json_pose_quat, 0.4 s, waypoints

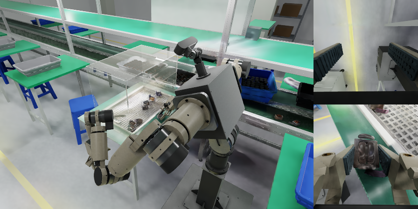R 389 -130 32, 33 63 -71, 88 -47 0, 35. L 371 455 91, -2 1 -100, 1 -100 -1, 75. Camera -255 806 923, 48 -67 -56, -81 -59 0
{"right": {"position": [0.389, -0.130, 0.032], "rotation": [0.198, -0.792, -0.474, -0.328], "gripper": 0.035}, "left": {"position": [0.371, 0.455, 0.091], "rotation": [0.003, -1.000, -0.007, 0.012], "gripper": 0.075}}

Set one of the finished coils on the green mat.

{"right": {"position": [0.388, -0.129, 0.026], "rotation": [0.199, -0.792, -0.474, -0.328], "gripper": 0.046}}
